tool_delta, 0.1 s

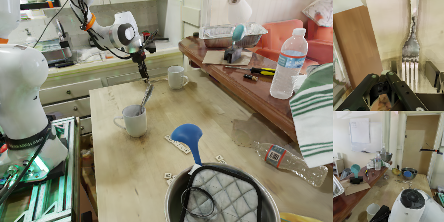R -130 476 1000, 22 97 2, 9 0 -100, 48. Camera 496, -3 57 82, 100 5 0

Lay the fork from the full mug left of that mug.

R501503482500500504501
